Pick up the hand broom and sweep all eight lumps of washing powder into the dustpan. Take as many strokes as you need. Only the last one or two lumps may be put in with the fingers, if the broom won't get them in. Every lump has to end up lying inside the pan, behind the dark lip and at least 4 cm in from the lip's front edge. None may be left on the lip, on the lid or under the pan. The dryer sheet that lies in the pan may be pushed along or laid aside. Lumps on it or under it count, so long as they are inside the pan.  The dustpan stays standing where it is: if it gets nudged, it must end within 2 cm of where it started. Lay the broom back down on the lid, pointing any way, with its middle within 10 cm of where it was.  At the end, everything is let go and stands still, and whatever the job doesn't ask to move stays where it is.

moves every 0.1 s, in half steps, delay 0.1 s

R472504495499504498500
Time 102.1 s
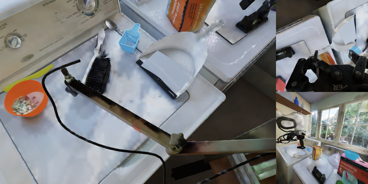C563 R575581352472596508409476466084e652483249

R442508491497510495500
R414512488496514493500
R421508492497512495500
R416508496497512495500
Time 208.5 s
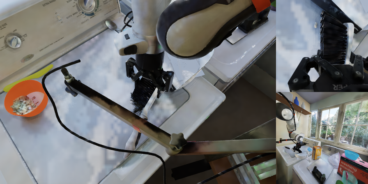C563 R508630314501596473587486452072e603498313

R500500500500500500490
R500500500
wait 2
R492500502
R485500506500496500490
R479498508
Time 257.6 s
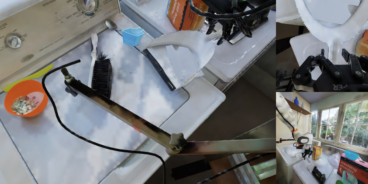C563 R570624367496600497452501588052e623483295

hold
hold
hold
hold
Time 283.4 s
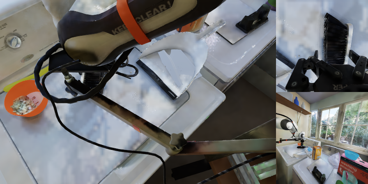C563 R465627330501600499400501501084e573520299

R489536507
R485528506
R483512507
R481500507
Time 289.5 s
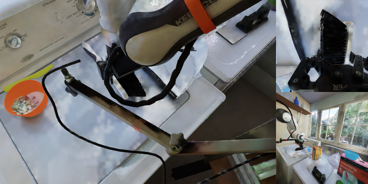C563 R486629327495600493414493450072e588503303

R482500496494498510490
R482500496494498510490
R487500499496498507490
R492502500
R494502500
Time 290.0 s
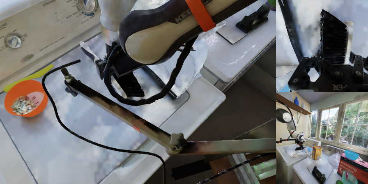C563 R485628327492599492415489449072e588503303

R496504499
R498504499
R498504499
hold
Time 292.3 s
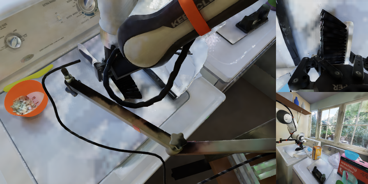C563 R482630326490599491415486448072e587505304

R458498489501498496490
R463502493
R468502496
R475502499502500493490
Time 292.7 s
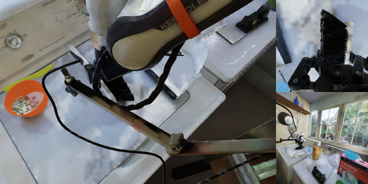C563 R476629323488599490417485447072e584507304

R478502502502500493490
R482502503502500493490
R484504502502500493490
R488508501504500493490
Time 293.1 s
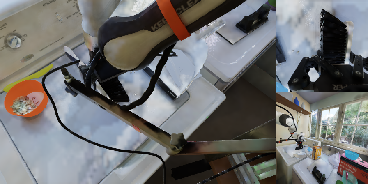C563 R472629323488599489417484446072e582510304

R492508502504500493490
R497506503505500495490
R500504506505502495490
R502502508505502495490
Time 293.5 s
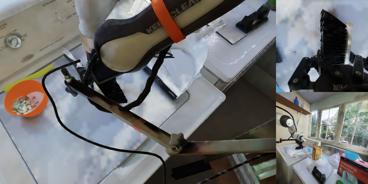C563 R471630322488599489417484446072e581511304

R502502508505502495490
R502502508505502495490
R502500506505502495490
R501500504503502495490
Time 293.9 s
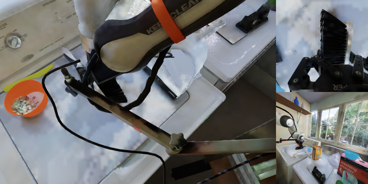C563 R471630322489599490417485446072e581511304

hold
hold
hold
hold
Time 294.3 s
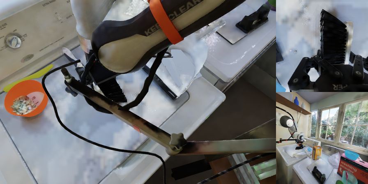C563 R471630323491599491417487446072e581512304

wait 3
R615504595
R728510693
R683368648
R600224558
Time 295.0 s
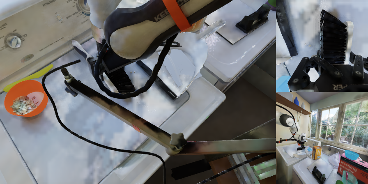C563 R482631337492599492416489447072e585508306

R501262450
R440356384500494506490
R452462391497494503490
R478532435494498500490
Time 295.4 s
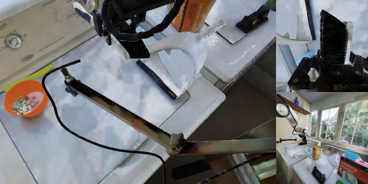C563 R486599339491599494416489446072e598496303

R500544484
R505528509
R501510510
R495500505500500506490
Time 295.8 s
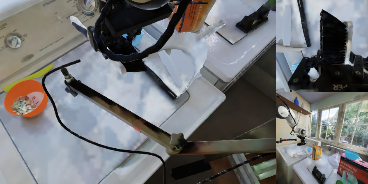C563 R485604334493599491416490446072e595497302

R494496502500500506490
R497498497
R500500494
R502502491
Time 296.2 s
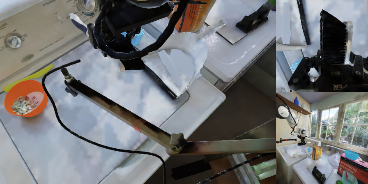C563 R484604335491599492416488447072e595497302

R504502493
R505500495
R505498497
R504496499
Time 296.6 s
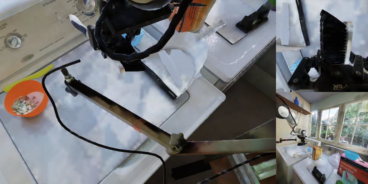C563 R484605334491599491416487447072e596497302

R504496499
R504496499
R504496499
hold
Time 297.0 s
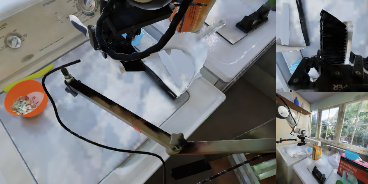C563 R484604334491599491416487447072e596497302

hold
hold
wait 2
R487526489
R475550476
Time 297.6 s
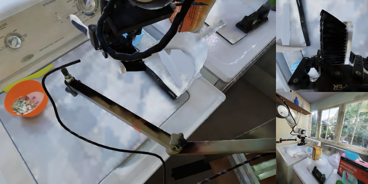C563 R485604334491599491416487446072e596497302

R466564468
R456582460
R450588462
R451584465
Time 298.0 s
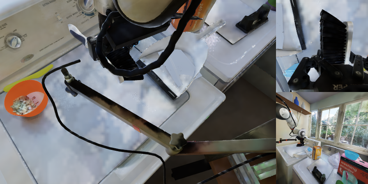C563 R482611329490599490417486445072e593499303

R460562482
R463554493505502497490
R468548503506504498490
R469546506506504498490
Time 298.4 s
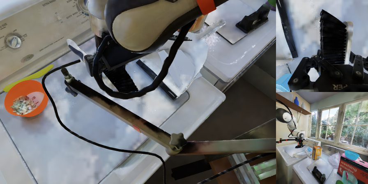C563 R479620324490599488418485445072e589503303

R471546506506504498490
R473538507505504497490
R475534509507504496490
R478532510507502496490
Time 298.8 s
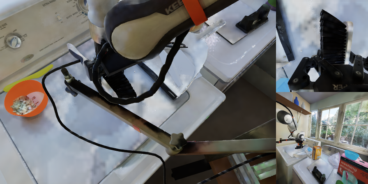C563 R478624323490599488417485446072e587505304

R478532512508502498490
R480534512508502498490
R480534512508504498490
R482532511507504496490
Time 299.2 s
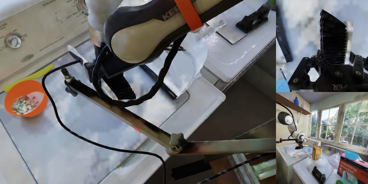C563 R477627323490599488418485446072e586506305

R482526509505504497490
R482522509505502497490
R482518509506502498490
R482516509508502498490
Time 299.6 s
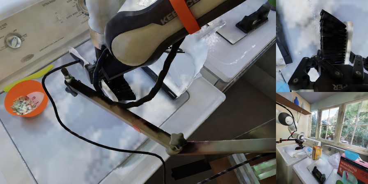C563 R477629323490599488417485446072e585507305

R482516509508502498490
R484516509507502496490
R485514506505502497490
R489512505
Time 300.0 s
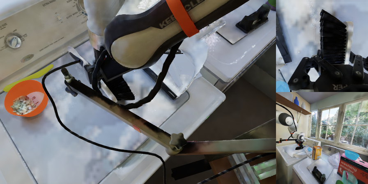C563 R476629324490599490417486446072e584508305

R495506503
R499500504
R505498503
R506498500
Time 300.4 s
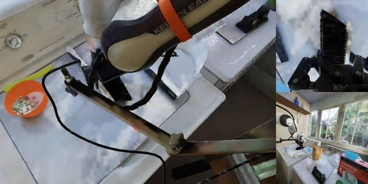C563 R474631324490599491417487446072e583510305

R508498498
R505498497
R505498497
R503498497
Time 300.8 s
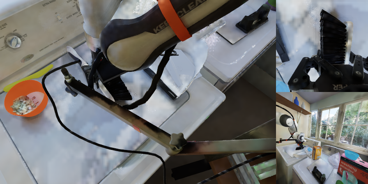C563 R474631325491599491417488446072e583510305

R503498497
R503498497
R503498497
R503498497
R503498497
R503498497
R503498497
R503498497
hold
R617504595
R730508693
R677368649
R582226559
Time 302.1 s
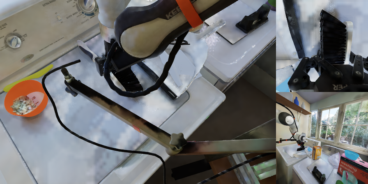C563 R488631338494599491416490446072e588505307

R482270455498498507490
R428372393498496509490
R442478408497496505490
R469542454
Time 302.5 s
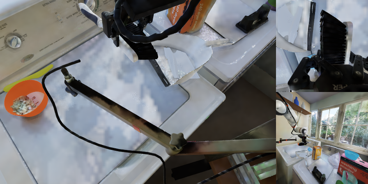C563 R491600339492599493417489445072e601493302

R487550497
R487530520497504505490
R483514523500504506490
R480504518500502508490
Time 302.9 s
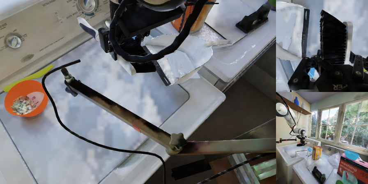C563 R491605334494599491417490445072e599494302

R483502513500502506490
R485502506
R488502503
R492502500
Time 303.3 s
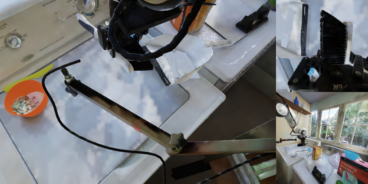C563 R489606336492599492416488446072e599495302

R495500497
hold
hold
hold
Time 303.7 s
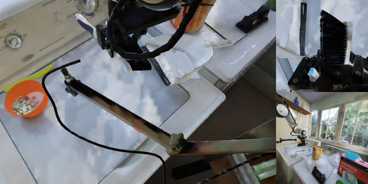C563 R488606336491599491416488447072e598495303

hold
hold
hold
hold
hold
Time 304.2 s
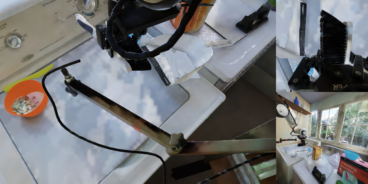C563 R488606336491599491416487447072e598496303

hold
R482514494501516498490
R464528489502530493490
R444540486504544491490
R433550489505552488490
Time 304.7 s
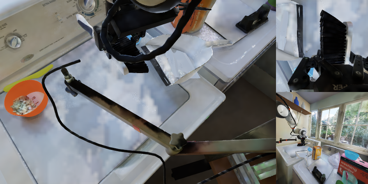C563 R486607334491599491413488453072e596497303

R428556494507554486490
R430558500508556485490
R433558506510556483490
R438556506509556481490
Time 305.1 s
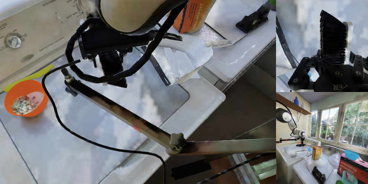C563 R476614330493599493403491476072e587504303

R449558510508544485490
R462556514509532487490
R476550519508520490490
R489544522508514492490
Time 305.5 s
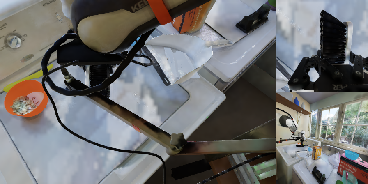C563 R468622328496600494400496496072e579512302

R497536519508510492490
R501530518509506494490
R502526516509506494490
R502524514509504495490
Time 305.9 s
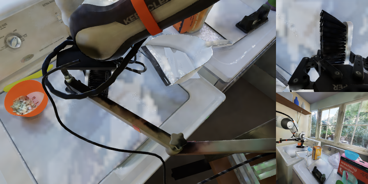C563 R467627329498600494400498498072e576517303

R502518514509504495490
R502520514507504496490
R500520516508504498490
R498520517508504498490
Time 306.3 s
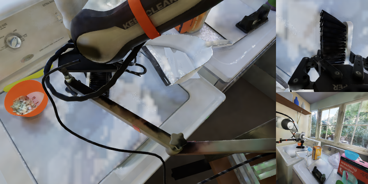C563 R468629329499600494400499498072e576518303

R498516517508504498490
R498512515508504498490
R498508515508504498490
R498508515510504497490
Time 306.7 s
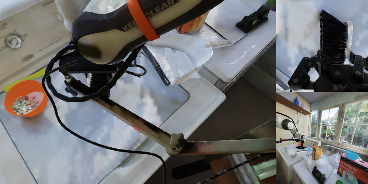C563 R468631329499600494400499499072e575518303

R498508515510504497490
R499508511508504498490
R498506507
R499502504
